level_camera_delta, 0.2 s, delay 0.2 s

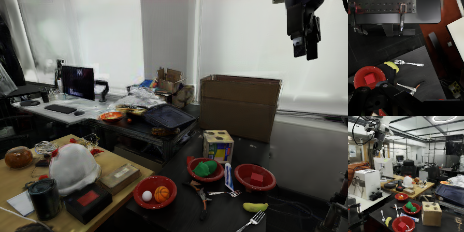R 314 17 434, 11 95 -29, -78 -10 -62, 89. Camera 586, 0 35 94, 100 0 0

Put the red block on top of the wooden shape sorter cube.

R522617561509488504500
